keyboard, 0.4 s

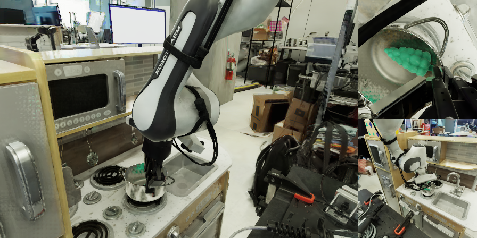R -62 411 530, -15 99 1, 30 6 -95, 5. Camera 496, 2 36 93, 100 -4 0

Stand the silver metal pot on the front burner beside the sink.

> a1 f10 s2 q1 x5
